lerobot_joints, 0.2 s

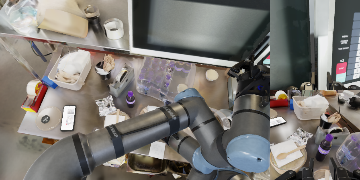R joints -24 -76 -157 18 77 -7, 344 -22 250, 54 63 -56, 83 -51 22, 30. L joints -146 -111 -80 -3 130 -9, 456 -299 592, 95 -26 -18, -26 -96 0, 21. Camera 77 -6 1040, 45 8 -89, 17 -99 0
{"right_j1.pos": -24.5, "right_j2.pos": -75.6, "right_j3.pos": -157.1, "right_j4.pos": 17.5, "right_j5.pos": 76.6, "right_j6.pos": -6.9, "right_grip.pos": 34, "left_j1.pos": -146.1, "left_j2.pos": -110.6, "left_j3.pos": -79.8, "left_j4.pos": -3.1, "left_j5.pos": 130.1, "left_j6.pos": -9.2, "left_grip.pos": 24}

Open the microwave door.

{"right_j1.pos": -24.5, "right_j2.pos": -75.6, "right_j3.pos": -157.1, "right_j4.pos": 17.5, "right_j5.pos": 76.6, "right_j6.pos": -6.9, "right_grip.pos": 34, "left_j1.pos": -146.2, "left_j2.pos": -110.7, "left_j3.pos": -79.7, "left_j4.pos": -3.2, "left_j5.pos": 130.4, "left_j6.pos": -9.3, "left_grip.pos": 0}
